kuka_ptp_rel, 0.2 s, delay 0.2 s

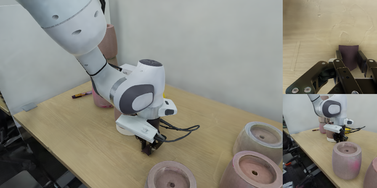R joints -6 14 -5 -138 3 151 -14, 480 -102 16, -4 0 -100, 0 100 0, 32. Camera 76 -368 556, 69 50 -52, 59 -81 0

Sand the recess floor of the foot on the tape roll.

PTP_REL {A1 -0.03, A2 -0.02, A3 0.01, A4 -0.08, A5 -0.03, A6 0.04, A7 0.00}
GRIP(0.4)
